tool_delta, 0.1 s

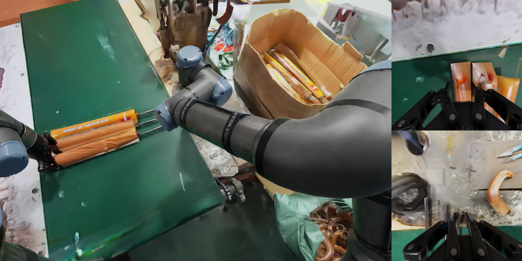R -15 731 493, 0 100 0, 41 0 -91, 27. L -493 729 293, 8 100 2, -32 1 95, 58. Camera 1080, 0 86 50, 100 0 0

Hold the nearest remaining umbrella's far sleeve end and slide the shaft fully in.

R500500500500500500473 L500500503500500500460
